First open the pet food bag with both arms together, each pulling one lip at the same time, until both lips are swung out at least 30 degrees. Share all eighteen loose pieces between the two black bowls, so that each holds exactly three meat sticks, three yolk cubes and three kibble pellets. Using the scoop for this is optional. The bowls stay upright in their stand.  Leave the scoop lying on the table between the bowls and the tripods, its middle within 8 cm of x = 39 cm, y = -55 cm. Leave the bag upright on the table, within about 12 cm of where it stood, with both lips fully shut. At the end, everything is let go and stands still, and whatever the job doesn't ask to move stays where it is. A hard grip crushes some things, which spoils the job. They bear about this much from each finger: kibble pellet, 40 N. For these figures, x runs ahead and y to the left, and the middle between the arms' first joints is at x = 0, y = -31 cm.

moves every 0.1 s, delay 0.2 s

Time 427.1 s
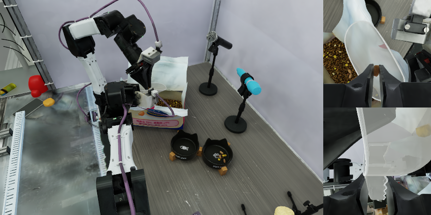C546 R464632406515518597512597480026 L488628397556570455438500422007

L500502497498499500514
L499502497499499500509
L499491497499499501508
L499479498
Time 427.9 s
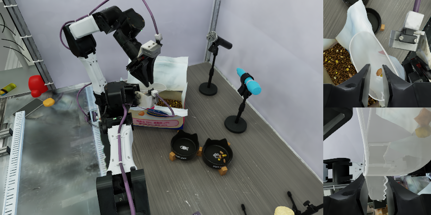C546 R464632406515518597512597480026 L490622396559566454439499421016

L497504501502500503500
L497504501502500503500
L498503500
hold
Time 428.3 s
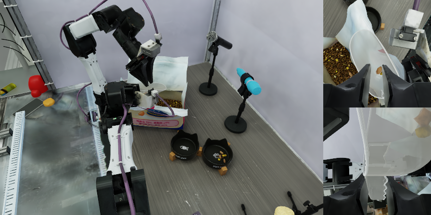C546 R464632406515518597512597480026 L489622396558568454439499421016

hold
L499498500
L500498500
hold
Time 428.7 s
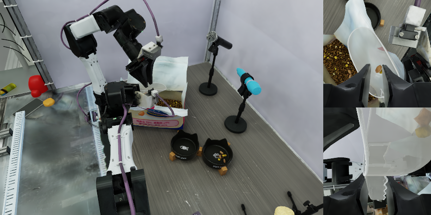C546 R464632406515518597512597480026 L489623396556570455439499421016

hold
L503493514499496501500
L505487528500492502500
L506485534500490503500
L506495540500489505500
L504507541501490508500
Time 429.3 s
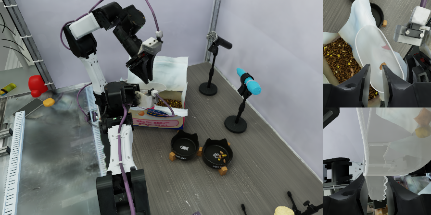C546 R464632406515518597512597480026 L490620400559568458443499418016

L503514544501489509500
L501511533501493507500
L500517528501493507500
L500525526500491507500
